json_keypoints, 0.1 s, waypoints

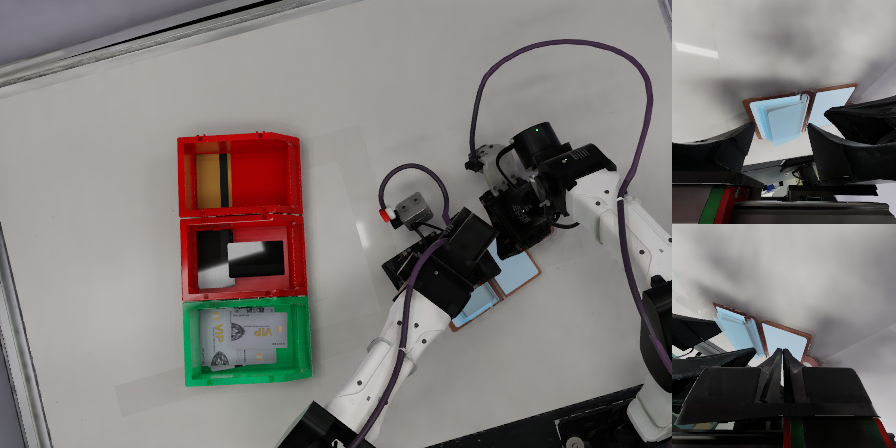R 306 -206 16, -13 40 -91, 28 -86 -42, 0. L 274 -118 24, 9 -22 -97, 29 -93 24, 86. Camera 294 66 1162, 10 -3 -99, -27 -96 0
{"right": {"points": [321.6, -253.8, 125.0, 302.8, -197.3, 20.4, 308.4, -214.5, 12.0]}, "left": {"points": [262.9, -91.7, 140.0, 289.5, -167.5, 36.3, 258.8, -69.3, 10.8]}}

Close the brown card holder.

{"right": {"points": [316.0, -253.9, 114.0, 295.8, -198.4, 9.1, 301.2, -215.8, 0.8]}, "left": {"points": [257.9, -72.4, 167.2, 287.5, -165.5, 81.5, 261.2, -79.9, 37.5]}}
